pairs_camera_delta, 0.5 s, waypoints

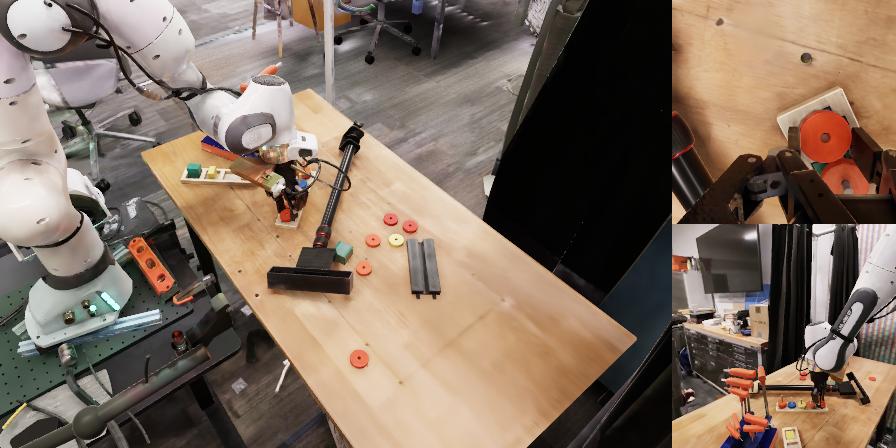R -119 -29 1168, 4 77 64, -78 -38 50, 35. Camera 862, 0 -69 -73

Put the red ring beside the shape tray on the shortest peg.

position x=-1 y=+1 z=+4 rotation rx=-2.8 ry=-7.0 rz=+6.0 grip=-35
